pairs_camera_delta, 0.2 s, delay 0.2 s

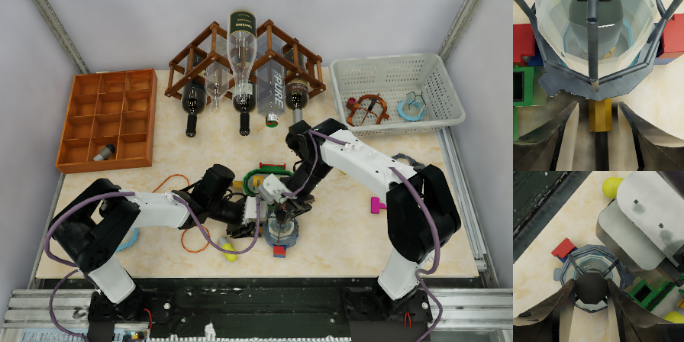R 58 106 892, -58 74 34, -63 -67 38, 28. L 8 149 990, 85 33 40, -12 88 -47, 38. Camera 957, -4 -48 -87

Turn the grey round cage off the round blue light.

R: position x=+1 y=-9 z=-17 rotation rx=-0.1 ry=+0.5 rz=-0.4 grip=-28 | L: position x=-19 y=-8 z=-13 rotation rx=-0.4 ry=-0.1 rz=-0.1 grip=+2
